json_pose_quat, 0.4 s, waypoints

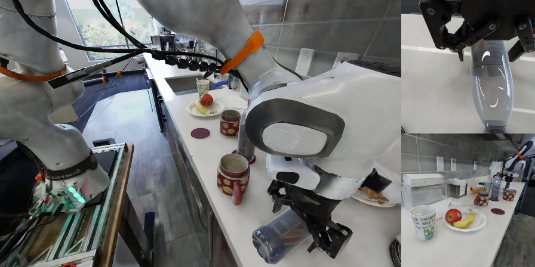R 544 -312 24, -1 0 -100, -22 97 0, 88. Camera 316 -445 412, 17 81 -56, 97 -22 -4
{"arm": {"position": [0.544, -0.312, 0.024], "rotation": [0.005, 0.112, -0.994, 0.000], "gripper": 0.088}}

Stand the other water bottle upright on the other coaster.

{"arm": {"position": [0.546, -0.310, 0.019], "rotation": [0.002, 0.119, -0.993, 0.000]}}
